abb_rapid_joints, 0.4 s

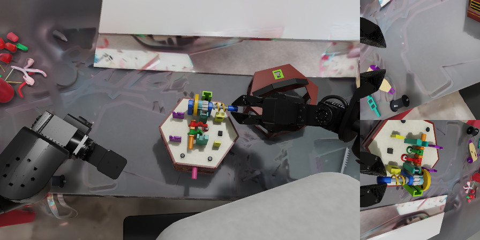R joints -49 -67 73 -127 -26 30 18, 412 -98 187, 37 59 -72, 92 -15 35, 14. L joints -61 74 -94 -134 -41 38 -74, 361 306 160, 23 18 -96, -83 56 -9, 40. Camera 151 56 914, 31 -2 -95, -5 -100 0
T_ROB_R: MoveAbsJ [-48.7,-67.3,73.0,-127.2,-26.2,30.3,18.4], vmax, fine, tool0;
T_ROB_R: g_MoveTo 13.6;
T_ROB_L: MoveAbsJ [-61.1,74.1,-94.0,-134.5,-40.9,38.1,-74.4], vmax, fine, tool0;
T_ROB_L: g_MoveTo 40.0;

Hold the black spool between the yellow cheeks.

T_ROB_R: g_MoveTo 0.0;
T_ROB_L: MoveAbsJ [-56.2,77.6,-94.5,-133.8,-34.2,46.4,-67.8], vmax, fine, tool0;
T_ROB_L: g_MoveTo 46.6;
